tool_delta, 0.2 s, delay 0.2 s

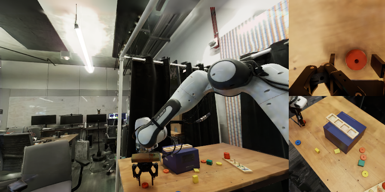R -7 378 677, 2 100 -1, -100 2 4, 60. Camera 395, 1 -14 99, 100 4 0

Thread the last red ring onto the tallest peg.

R494508507498499500500
